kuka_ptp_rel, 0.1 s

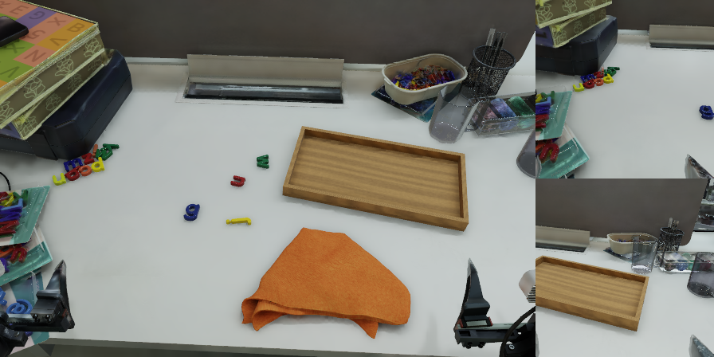R joints 1 1 0 0 -1 -6, 247 -294 161, 100 1 -4, 2 -99 11, 88. L joints 1 3 0 -6 -2 0, 242 301 132, 98 1 -18, 2 -100 2, 88. Camera -28 -14 617, 67 2 -74, 4 -100 0

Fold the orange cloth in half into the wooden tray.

R: PTP_REL {A1 -0.08, A2 5.69, A3 1.18, A4 2.27, A5 -2.08, A6 -2.05}
